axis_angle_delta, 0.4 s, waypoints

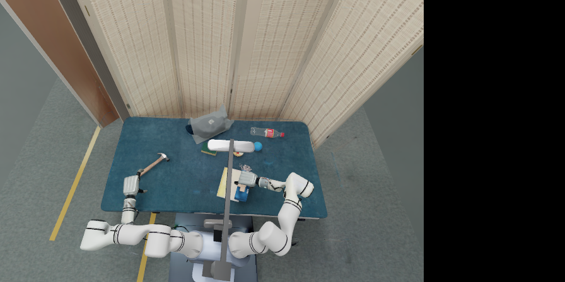R 349 -175 85, -30 7 -95, 21 98 0, 70, tips -39 84 130, -53 144 138, -39 80 76, -54 83 61, -64 75 55. L 324 417 192, 51 -40 -77, 86 21 46, 105, tips -2 57 150, 11 154 149, 18 84 88, 28 75 77, 50 74 67. Camera -84 33 1412, 49 0 -87, 2 -100 1

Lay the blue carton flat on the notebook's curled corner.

right position: -1.3 2.7 -0.5; rotation: -0.01 -0.02 1.00 17.0; gripper: 5.0; thumb: 0.0 0.0 0.0
left gripper: 10.5
